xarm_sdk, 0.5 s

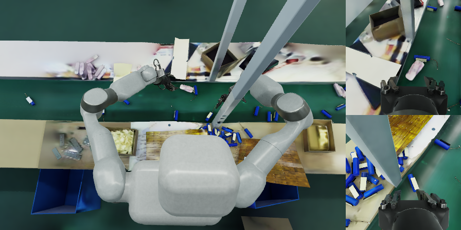R 452 -262 83, -28 33 -90, 79 61 -3, 42. L 628 6 92, 26 -56 -78, -95 -31 -10, 73. Camera 16 6 1336, 30 1 -95, 2 -100 -1
right.set_servo_cartesian([452.3, -261.5, 82.5, -178.2, -25.7, 126.5])
right.set_gripper_position(396)
left.set_servo_cartesian([628.2, 6.3, 92.2, -173.0, -37.8, -76.2])
left.set_gripper_position(693)

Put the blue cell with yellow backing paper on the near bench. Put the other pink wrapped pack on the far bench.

right.set_servo_cartesian([457.9, -242.7, 59.4, -177.5, -26.9, 131.7])
right.set_gripper_position(398)
left.set_servo_cartesian([622.5, -3.6, 71.8, -173.4, -39.3, -79.3])
left.set_gripper_position(704)
